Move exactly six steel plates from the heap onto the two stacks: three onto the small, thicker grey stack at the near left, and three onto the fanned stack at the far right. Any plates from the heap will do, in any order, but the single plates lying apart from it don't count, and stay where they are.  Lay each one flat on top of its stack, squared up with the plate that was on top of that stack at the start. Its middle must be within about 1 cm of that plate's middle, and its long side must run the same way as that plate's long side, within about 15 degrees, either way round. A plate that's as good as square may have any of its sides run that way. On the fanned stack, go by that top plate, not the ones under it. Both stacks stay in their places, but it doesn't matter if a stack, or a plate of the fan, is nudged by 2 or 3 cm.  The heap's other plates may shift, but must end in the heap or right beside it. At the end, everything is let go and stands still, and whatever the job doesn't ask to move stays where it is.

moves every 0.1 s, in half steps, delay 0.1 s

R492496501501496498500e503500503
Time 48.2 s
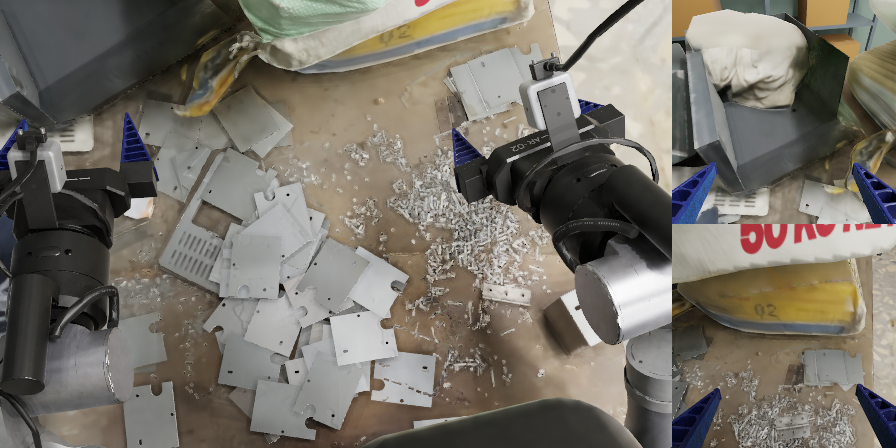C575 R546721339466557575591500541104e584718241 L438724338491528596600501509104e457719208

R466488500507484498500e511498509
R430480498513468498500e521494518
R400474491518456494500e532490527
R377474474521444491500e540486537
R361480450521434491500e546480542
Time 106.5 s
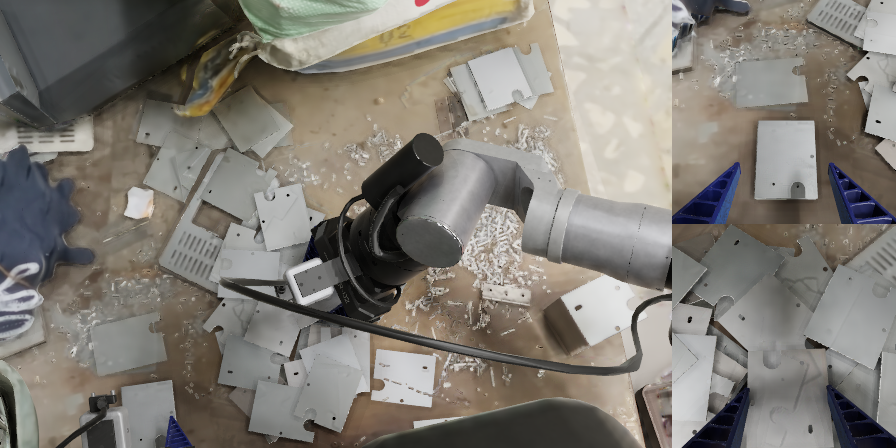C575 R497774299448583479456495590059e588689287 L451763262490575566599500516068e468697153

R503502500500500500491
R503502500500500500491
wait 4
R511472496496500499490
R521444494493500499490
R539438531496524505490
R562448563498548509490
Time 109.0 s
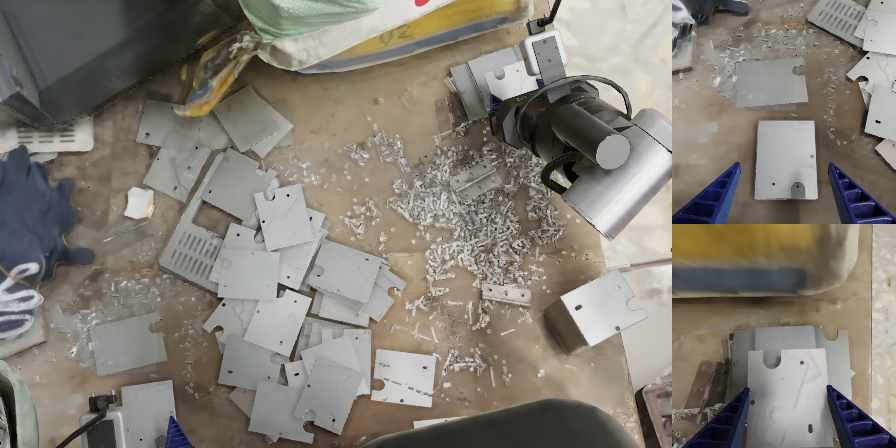C575 R559766365476571566594499535059e613694270 L451763262490575566599500516068e468697153

R495494503
R495494503
R495494503
R496494502
R497496500
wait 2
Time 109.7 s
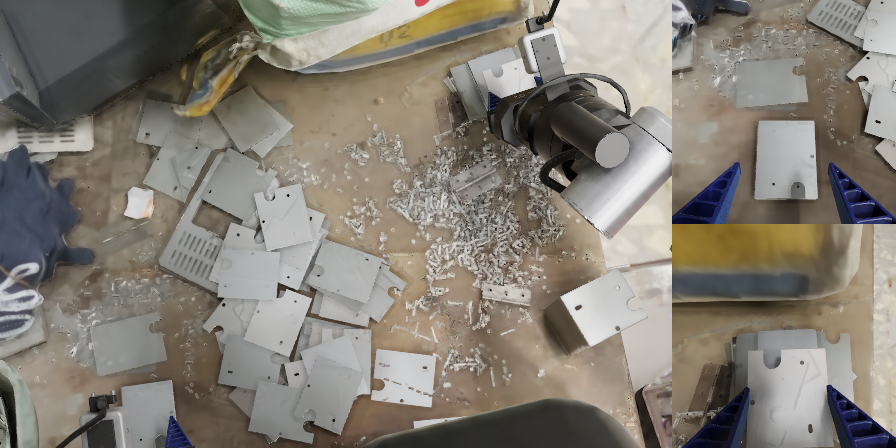C575 R558765365475571566594500535059e611694271 L451763262490575566599500516068e468697153

hold
R492514522
R484528544
R487534539
R495534527
R500522513
R500506503
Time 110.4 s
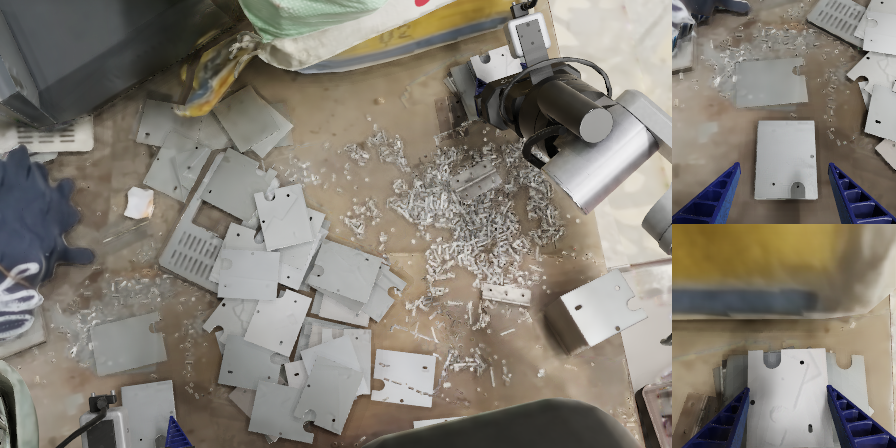C575 R555772373475571566594500535059e604695275 L451763262490575566599500516068e468697153

hold
hold
R500502500500500500514
R501502498500500500512
R501502498500500500507
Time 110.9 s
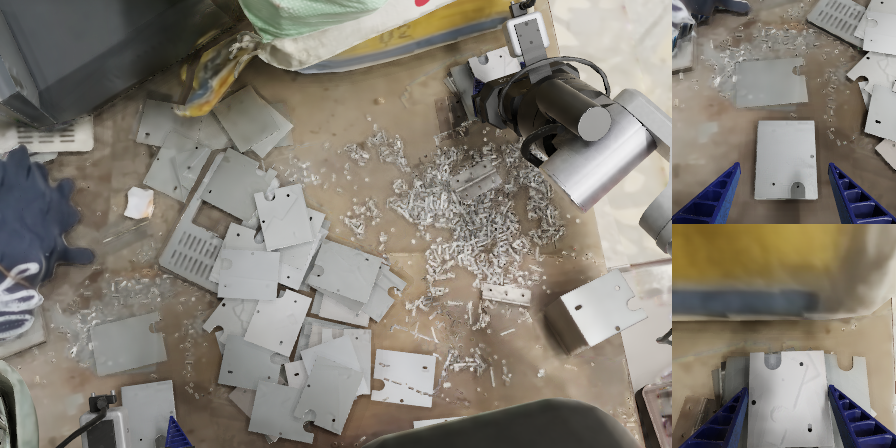C575 R555772373475571566594500535070e604695275 L451763262490575566599500516068e468697153

hold
hold
hold
R504482493
R506466484
R512456468
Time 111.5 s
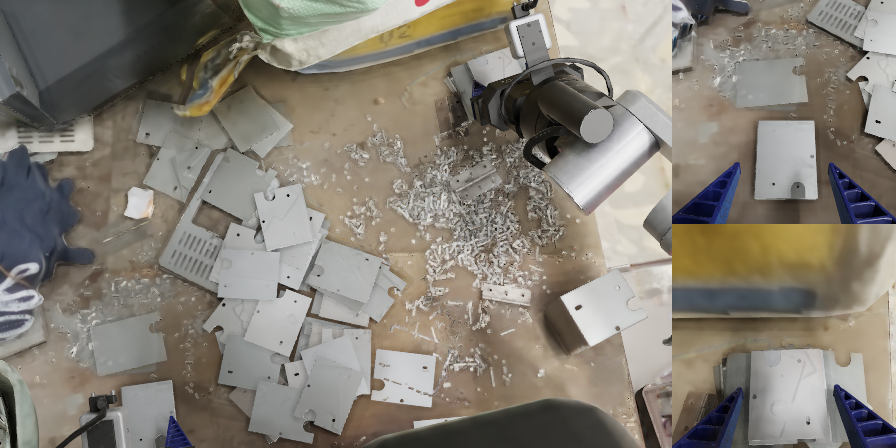C575 R556768371476571566594500535070e607694273 L451763262490575566599500516068e468697153

R516454451
R514464456
R506474468
R503486484
R502496494
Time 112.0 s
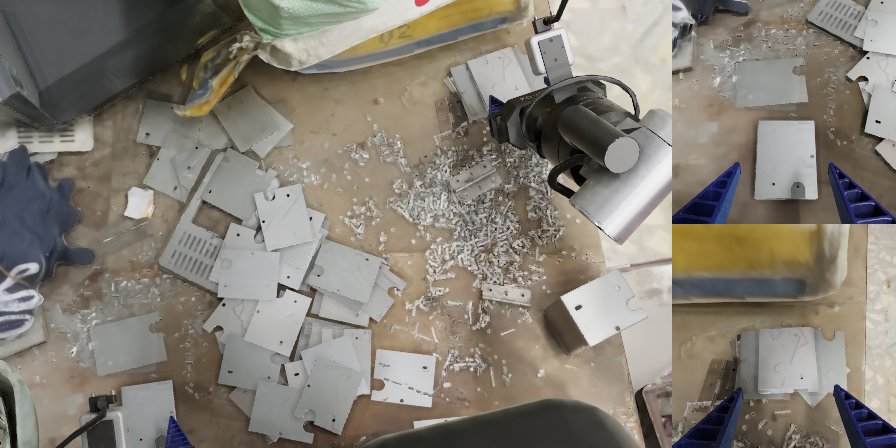C575 R559761362475571566594500535070e616692268 L451763262490575566599500516068e468697153

hold
hold
hold
hold
hold
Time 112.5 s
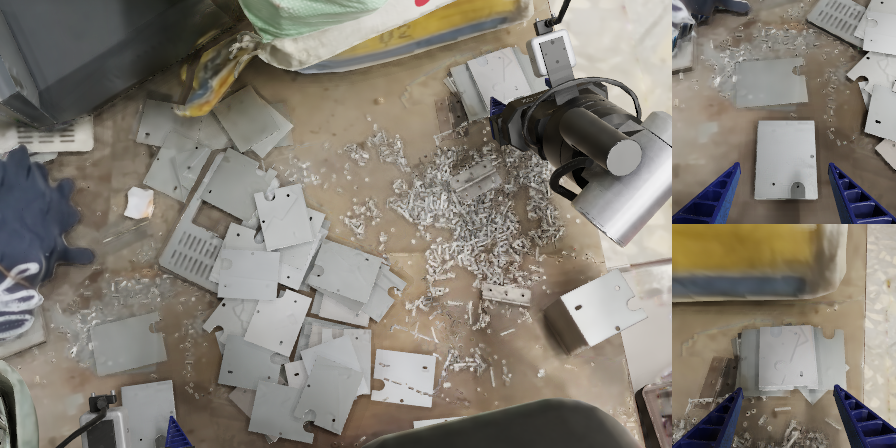C575 R559761362475571566594500535070e616692268 L451763262490575566599500516068e468697153

hold
hold
hold
hold
hold
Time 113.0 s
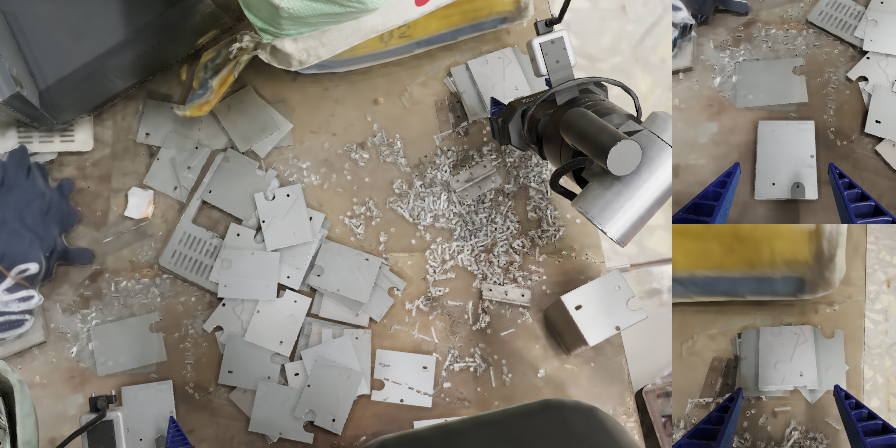C575 R559761362475571566594500535070e616692268 L451763262490575566599500516068e468697153

hold
hold
hold
hold
hold
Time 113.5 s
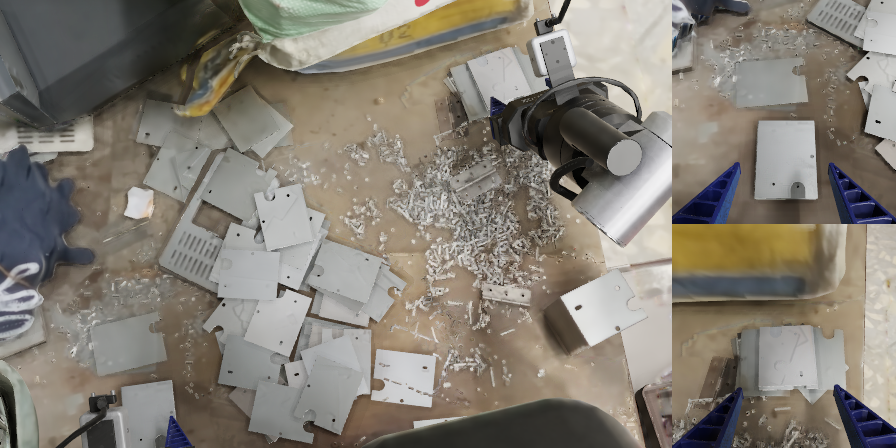C575 R559761362475571566594500535070e616692268 L451763262490575566599500516068e468697153

done
